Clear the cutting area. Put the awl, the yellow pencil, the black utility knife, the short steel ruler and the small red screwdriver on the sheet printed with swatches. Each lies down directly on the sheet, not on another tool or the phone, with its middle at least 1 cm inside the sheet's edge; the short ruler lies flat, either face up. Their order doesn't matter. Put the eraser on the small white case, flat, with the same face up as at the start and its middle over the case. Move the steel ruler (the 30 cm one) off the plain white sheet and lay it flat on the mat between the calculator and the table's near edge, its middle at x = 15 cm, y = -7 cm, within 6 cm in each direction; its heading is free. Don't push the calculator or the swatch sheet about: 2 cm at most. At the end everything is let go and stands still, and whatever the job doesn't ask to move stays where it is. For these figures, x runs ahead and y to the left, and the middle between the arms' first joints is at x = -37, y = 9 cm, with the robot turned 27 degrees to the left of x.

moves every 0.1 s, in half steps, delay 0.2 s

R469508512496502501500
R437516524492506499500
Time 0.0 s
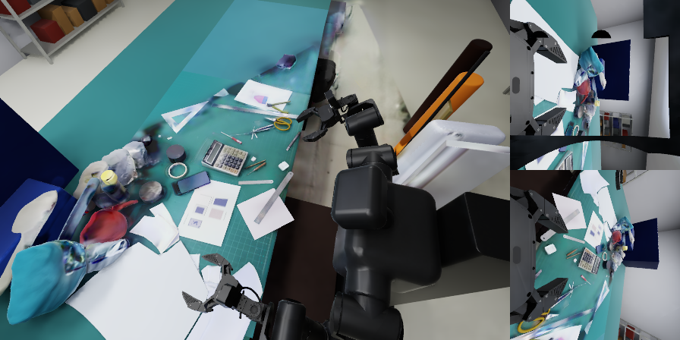C556 R548703434418557490488500599108e637718393 L448705289412524541542500591108e567737242

R400524537488508498489
R381530543484508498489e423490576
R371534545482508498473e406492570
R373536546481510496477
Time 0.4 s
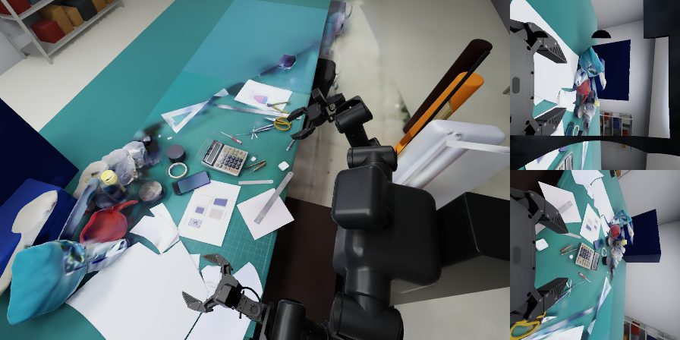C556 R537706440418557492493505600107e630718401 L448705289412524541542500591108e567737242

R382532541481510494470
R394530538483510494480
R402532539483512494474
R404538540481516490481
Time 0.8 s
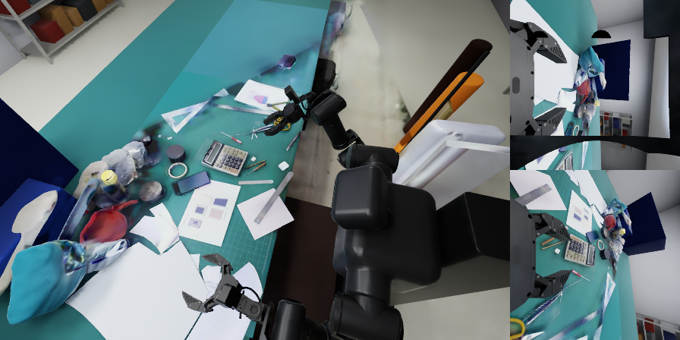C556 R513714449419558491501518598078e611716413 L448705289412524541542500591108e567737242

R399550547477522481470
R398556555476528473478
R409574562475536459484e404396571
R419586559475540449493e376386554
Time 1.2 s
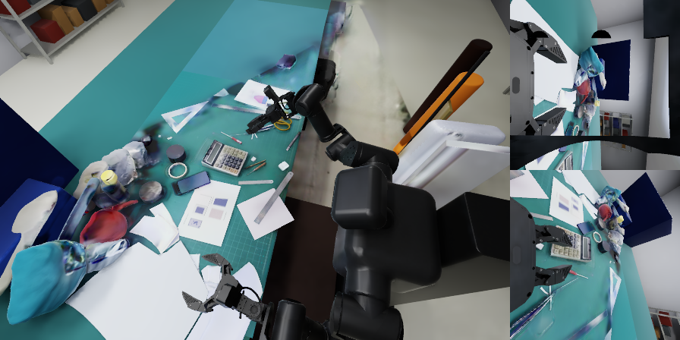C556 R492724458423563492514529595045e595710421 L448705289412524541542500591108e567737242

R446582553481540446500e378392538
R471570540487536447500e381400517
R489544524493526461500e412428503
R491520505495514476500
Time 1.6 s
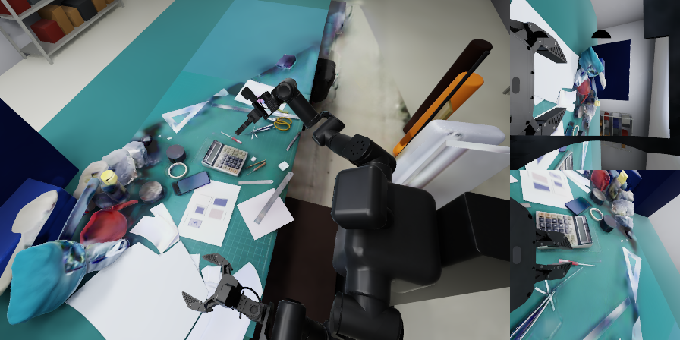C556 R481740467444583499544531584035e578695428 L448705289412524541542500591108e567737242

R494508501499506490500
R496500499
hold
hold
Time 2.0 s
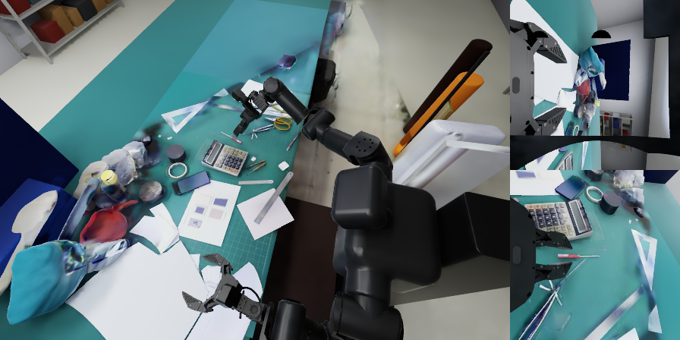C556 R480744470457590502556526578034e567686428 L448705289412524541542500591108e567737242

hold
R492512499509498493500
R484526500518498486500
R473536495526496483500
R473540497532496480500
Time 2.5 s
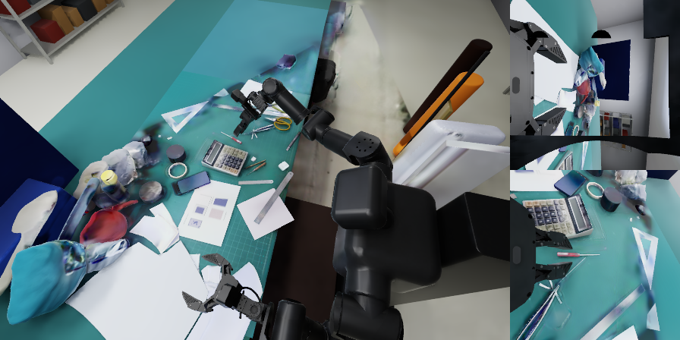C556 R480745470459591504557522579034e566686428 L448705289412524541542500591108e567737242

R479534497520498485500
R483528496507498495500e492490499
R493520507e503486510
R504518514
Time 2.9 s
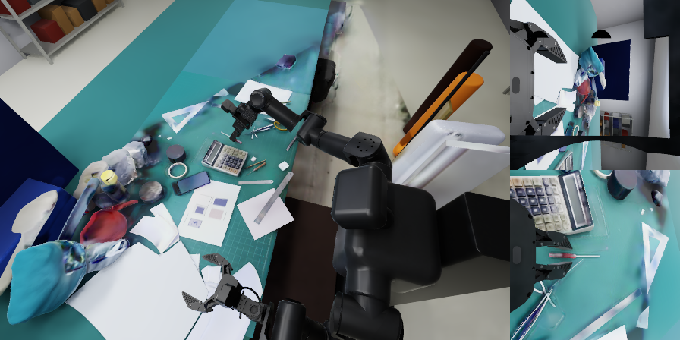C556 R475753469470593519557502582034e559687423 L448705289412524541542500591108e567737242

R501510506502500498492
R501504504500500500492
R498500500500500500468
R500502502500502500471
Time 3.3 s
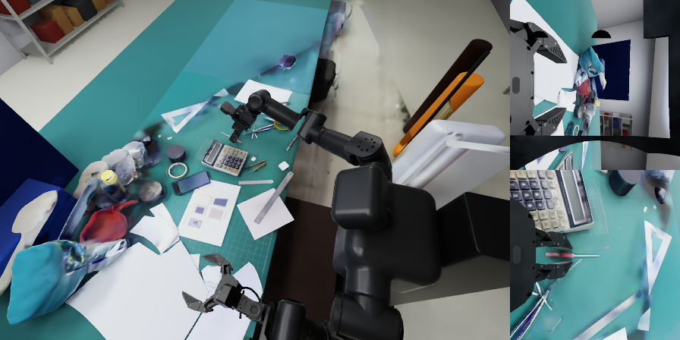C556 R474756471471593520556500583031e560686424 L448705289412524541542500591108e567737242

R502502502500502500480e505494507
R502504500500500500488e507494507
R507504505502500498488
R504502501500500498488
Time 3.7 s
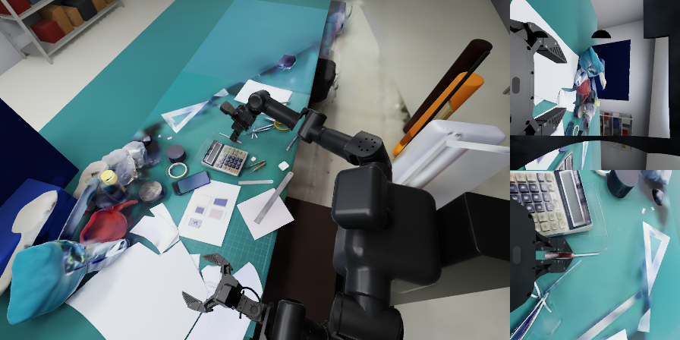C556 R474756470470593520557501582013e560685424 L448705289412524541542500591108e567737242

R502502498
R501502496
R500502498
hold
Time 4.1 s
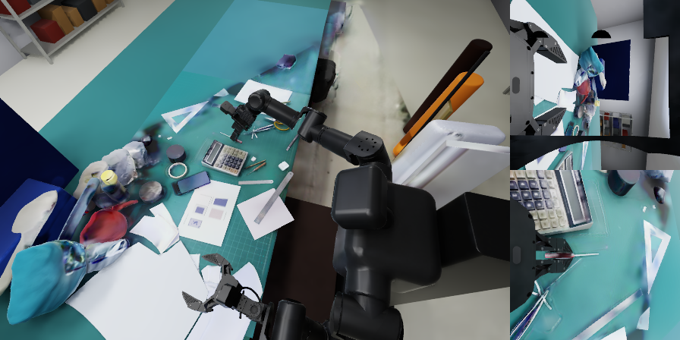C556 R474756471471593520557500582013e560684425 L448705289412524541542500591108e567737242

hold
hold
hold
R505470493500496500490
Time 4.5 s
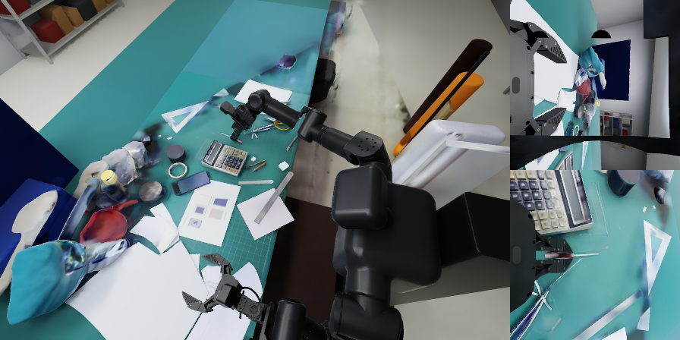C556 R474756471471593520557500582013e560684425 L448705289412524541542500591108e567737242

R510438487500492500490
R496408456501470504490
R484398423501448504490
R465422396502436504490
R459454386504432501490
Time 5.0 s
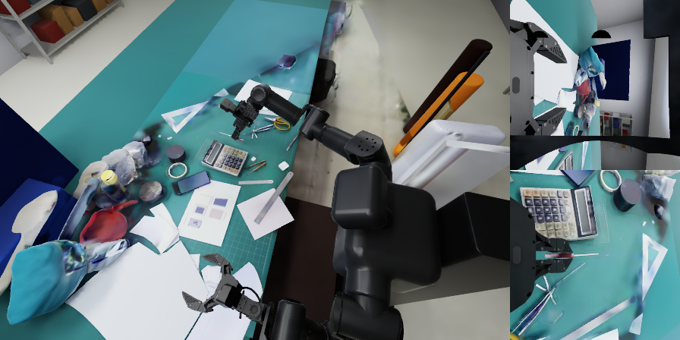C556 R475745463469594514543501590013e562682427 L448705289412524541542500591108e567737242

R456484377504428499490
R455490381504428501490
R456494379506426499490
R456494377506424499490
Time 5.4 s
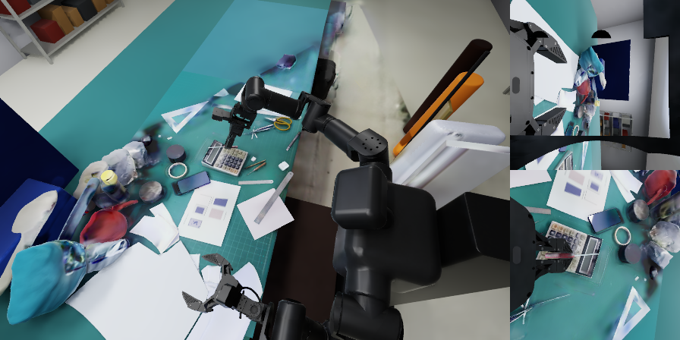C556 R467737438464593497496502600013e563674430 L448705289412524541542500591108e567737242

R451494371504422501490
R453496371502422502490
R456498373502424500490
R454500375502428500490
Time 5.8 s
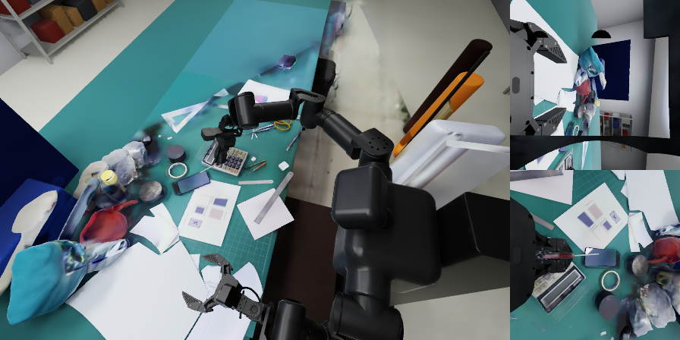C556 R458737412470593479445501583013e557667427 L448705289412524541542500591108e567737242

R454518377502432500490
R456534379502436500490e430528422
R468558409502448500490e444542426
R481574430498462500490
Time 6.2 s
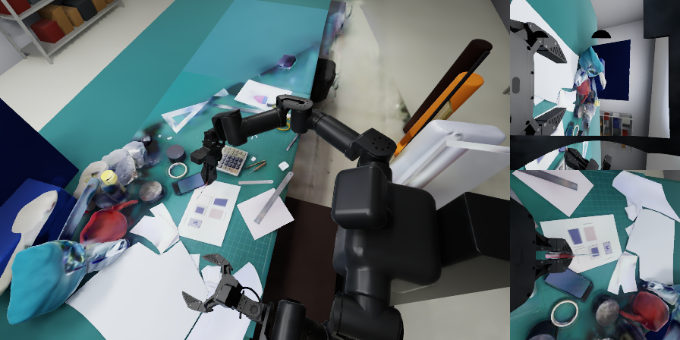C556 R449739387484593468411500545013e545666417 L448705289412524541542500591108e567737242

R492566471500482498490
R498548486500494498490
R499528496
R499520496
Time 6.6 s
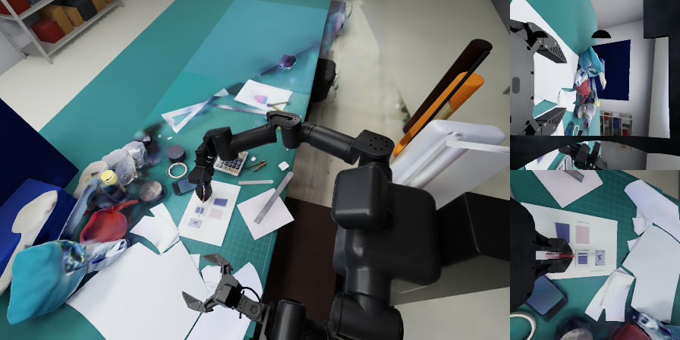C556 R445750375491593465403500524013e537673406 L448705289412524541542500591108e567737242

R500510498500500500515
R500502498500500500515
R498498500500500500513
R498498500500500500506
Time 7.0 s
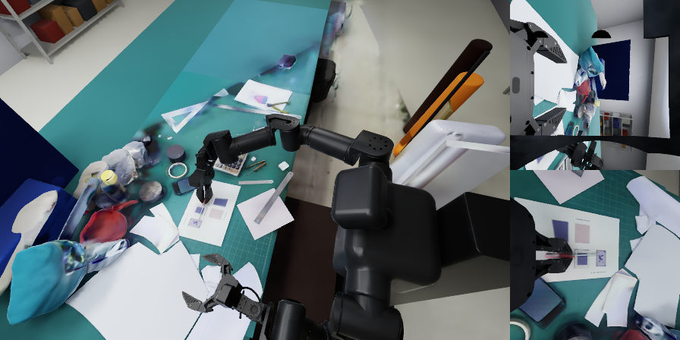C556 R445755374491593465403500524017e537675404 L448705289412524541542500591108e567737242

hold
hold
hold
R498496502
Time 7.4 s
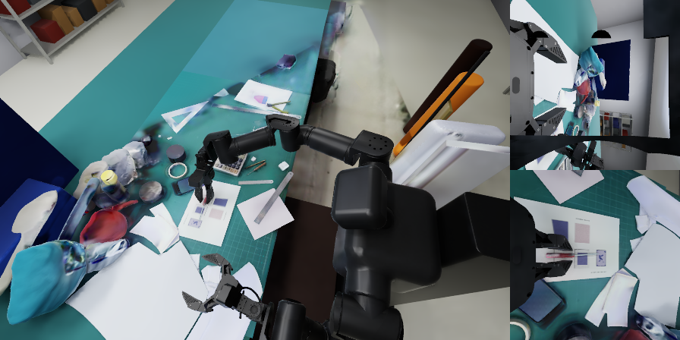C556 R445755374491593465403500524026e537675404 L448705289412524541542500591108e567737242

hold
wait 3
R510470513500502500500
R519440526500506500500
R550438562504524499500
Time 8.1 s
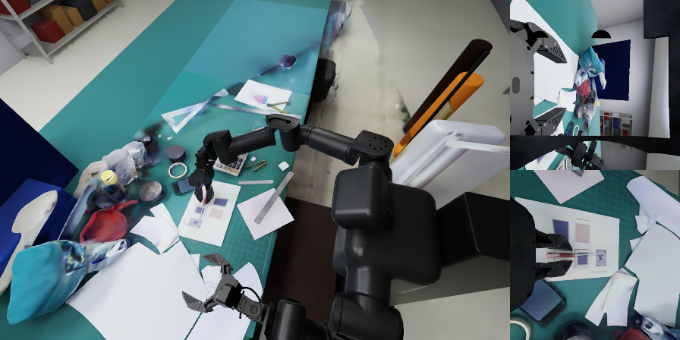C556 R445754374492593465403500524026e538674406 L448705289412524541542500591108e567737242

R582454586506538497500
R605478599507546495500
R607488597507550495500e603514580
R611496593505550495500e601526562
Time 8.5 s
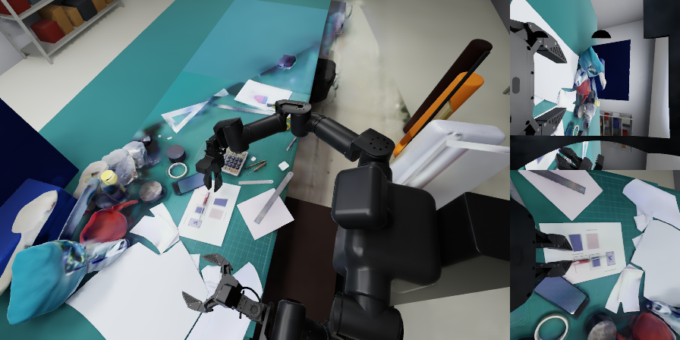C556 R457744388487594470410501543026e549670420 L448705289412524541542500591108e567737242

R611502593505552495500
R611502595505552495500
R609500595505550495500
R598502586505542495500
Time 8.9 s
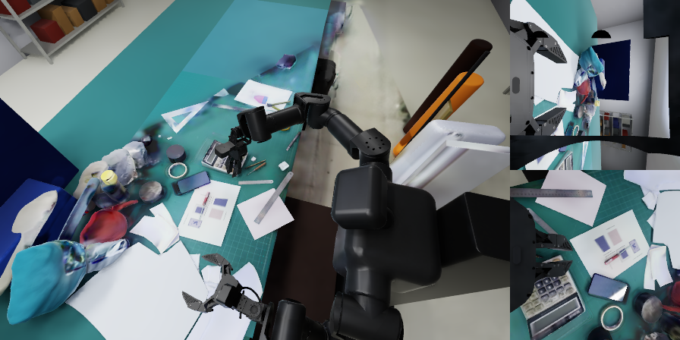C556 R476744405482596479429501570026e566672432 L448705289412524541542500591108e567737242

R584504574505532495500
R559508551502520498500
R539510537502512500500
R520508518
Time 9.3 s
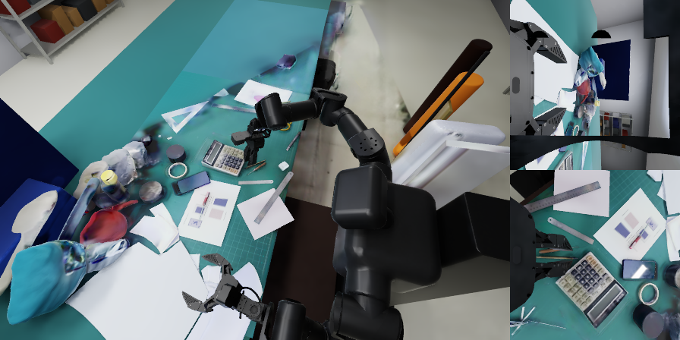C556 R496744423480597489454500589026e582674438 L448705289412524541542500591108e567737242

R509504505
hold
hold
hold
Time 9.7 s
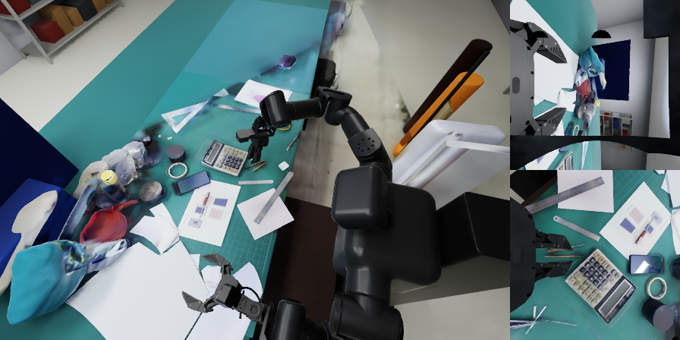C556 R500745426479597490457500590026e587674439 L448705289412524541542500591108e567737242

R494526499
R487552494
R491560491
R495552493
R496534499
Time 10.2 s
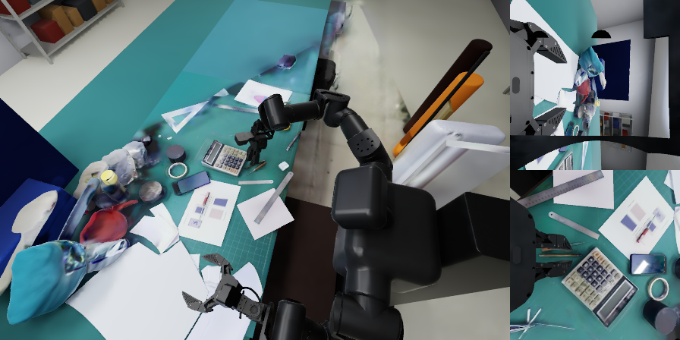C556 R498749425479597491457499590026e586675438 L448705289412524541542500591108e567737242

R498524498
R498512500
R500506500e496492502
R502504500e496490502
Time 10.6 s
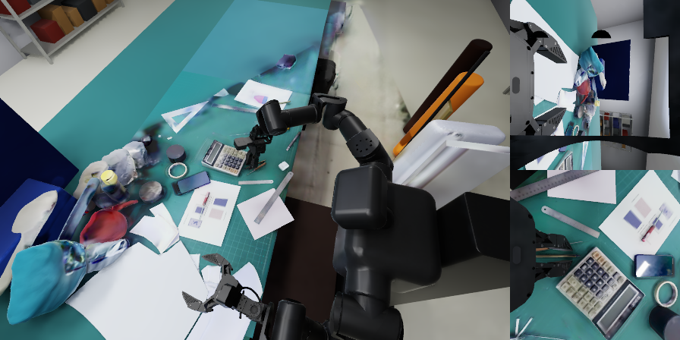C556 R497756424479597490457500590027e585678437 L448705289412524541542500591108e567737242

R504504501
R504506503
R504506503
R504504501
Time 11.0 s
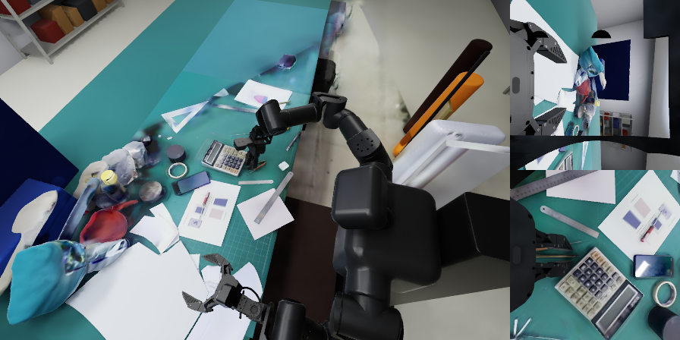C556 R496756424479597490457499590027e585677437 L448705289412524541542500591108e567737242

R504504501
R504502501500502498473
R504500501500502498473
R504498501500500498480
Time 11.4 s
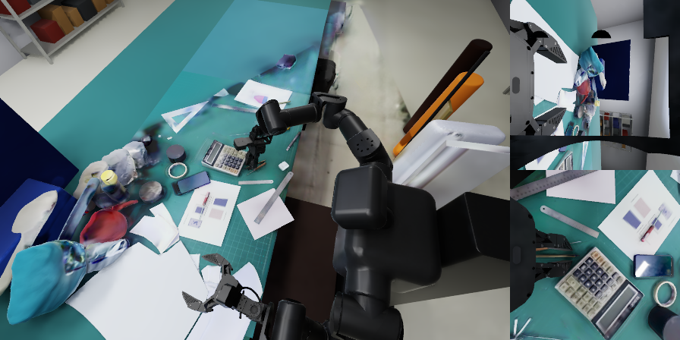C556 R496756424479597490457500590027e585677437 L448705289412524541542500591108e567737242

R502500498500500498494
R502500498500500500494
R500500498500500500494
hold
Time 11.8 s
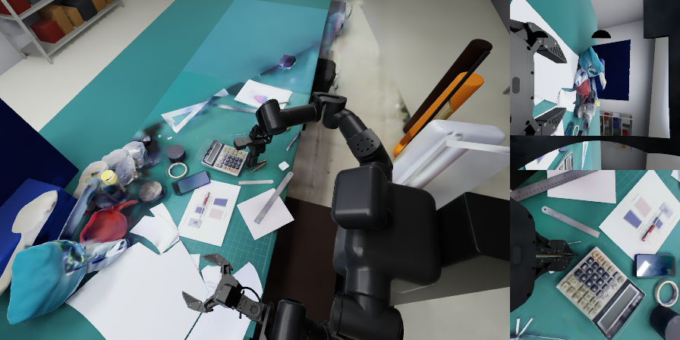C556 R497756425480597490457500590007e585677437 L448705289412524541542500591108e567737242

hold
hold
R499468492500496500494
R498434486500492500494
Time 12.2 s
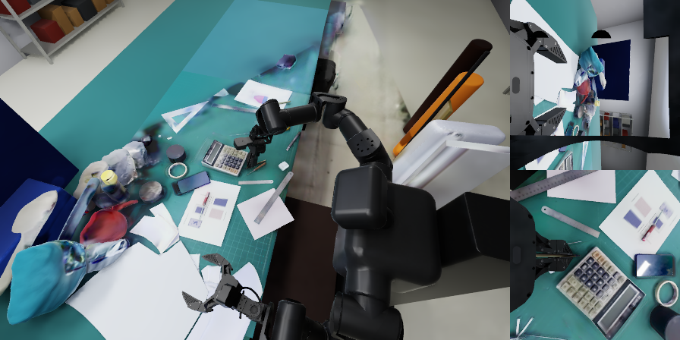C556 R497756425480597491457500590007e585677437 L448705289412524541542500591108e567737242

R461428447501476504494
R436442409502460504494
R424470375500446502494
R418482375501444504494
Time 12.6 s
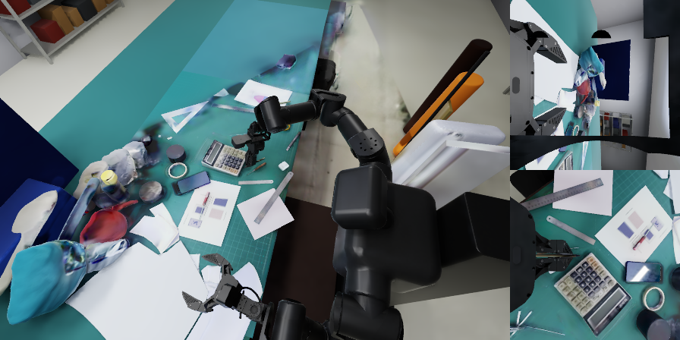C556 R494747417482598488448501585007e580674437 L448705289412524541542500591108e567737242

R420494379502444502494
R422494381502444502494
R422498381502446502494
R421504383502448502494
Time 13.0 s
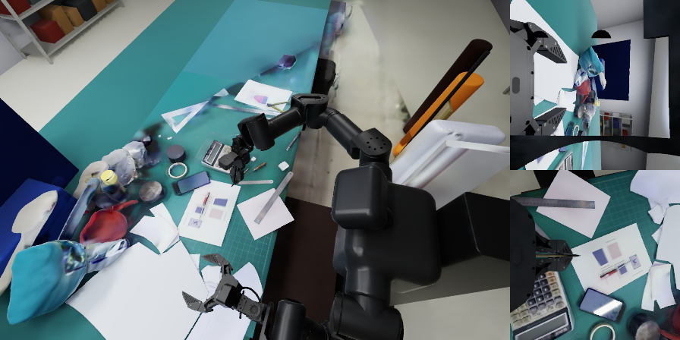C556 R481744395487597482422501562007e564671431 L448705289412524541542500591108e567737242

R433520398500458502494e427516431
R445532416500468502494e443528435
R474542451500484498494
R491542475
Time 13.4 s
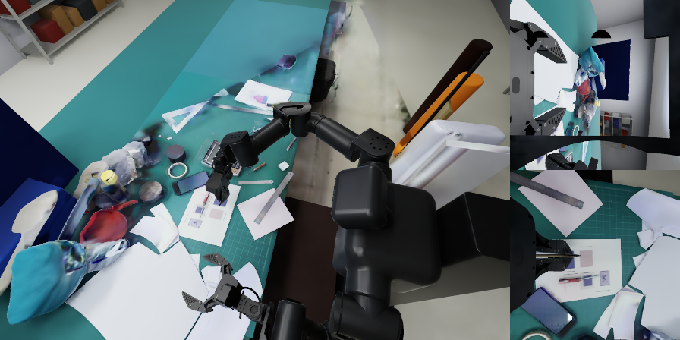C556 R466746372493597479405499530007e547670419 L448705289412524541542500591108e567737242

R496532497
R498522496
R498508498498500502515
R498502498498500502515
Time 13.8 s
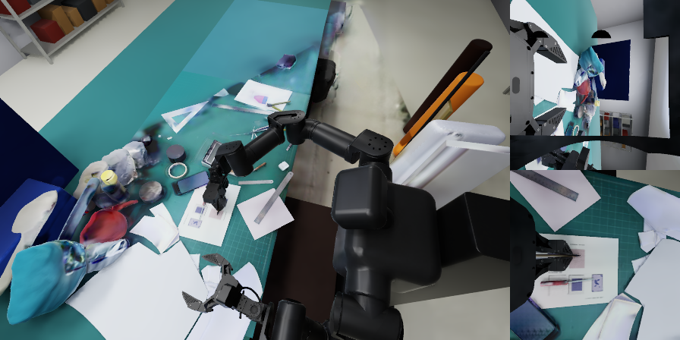C556 R463754365495598478403501524007e543675413 L448705289412524541542500591108e567737242

R498498500500500502513
R496498499500500502506
R496498501
R496498501
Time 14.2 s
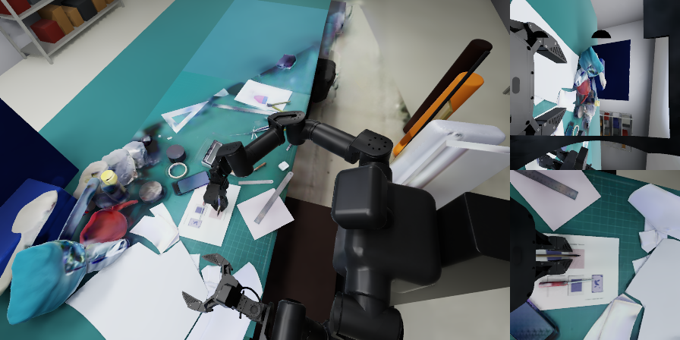C556 R463755365495597478403500524020e543675413 L448705289412524541542500591108e567737242

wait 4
R508468513500502498500
R515438526502506498500
R541434567503518496505
R571450596505528491505
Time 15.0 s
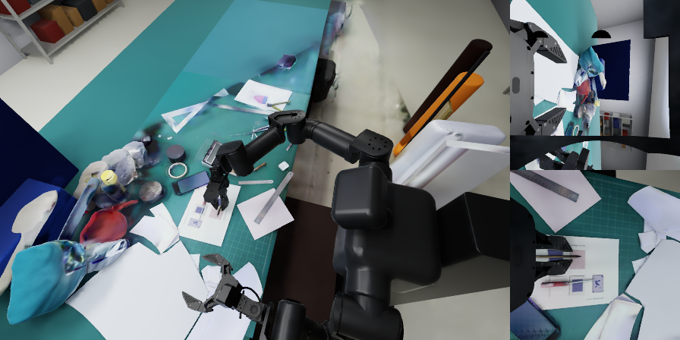C556 R463754365496597478403501524021e543675413 L448705289412524541542500591108e567737242

R588476620506536487509
R589486616506536487506e572502555
R591496615506538485506e571506549
R593502611506540485500
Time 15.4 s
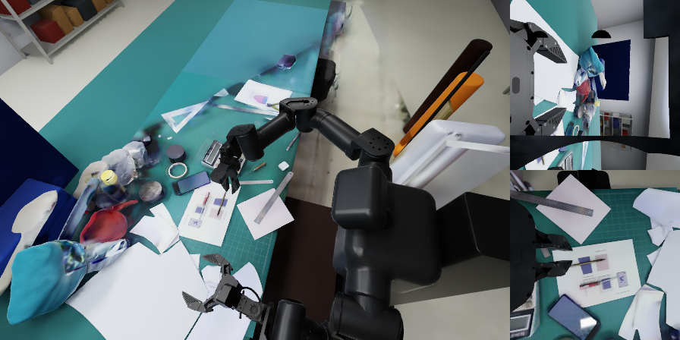C556 R477744386498599483410506544027e554669425 L448705289412524541542500591108e567737242

R593500613506540485500
R593498615506538485500
R584502602504532487500
R574502589505526489500
